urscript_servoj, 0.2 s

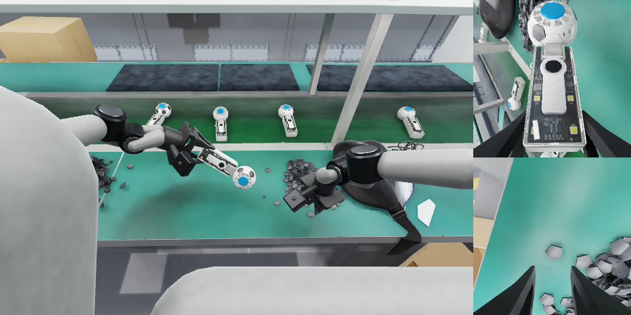R joints -51 51 -79 -105 -22 23 -58, 423 -162 46, 0 0 -100, 89 45 0, 31. L joints -46 52 -55 -79 -42 -51 -9, 516 140 165, 22 -74 -63, -30 57 -77, 45. Torso joints 601. Base. Camera 61 60 615, 70 0 -72, 0 -100 1
servoj([-0.8898, 0.8934, -1.3807, -1.8345, -0.3820, 0.3936, -1.0099]) # right
rq_move(167) # right
servoj([-0.7976, 0.9038, -0.9515, -1.3843, -0.7308, -0.8873, -0.1647]) # left
rq_move(128) # left
set_torso([0.601])
set_base([0.000, 0.000, 0.0000])

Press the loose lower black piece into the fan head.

servoj([-0.8830, 0.8870, -1.3767, -1.8310, -0.3817, 0.3966, -1.0110]) # right
rq_move(162) # right
servoj([-0.8096, 0.9130, -0.9624, -1.3963, -0.7093, -0.8766, -0.1846]) # left
rq_move(255) # left
set_base([0.000, 0.000, -0.0003])
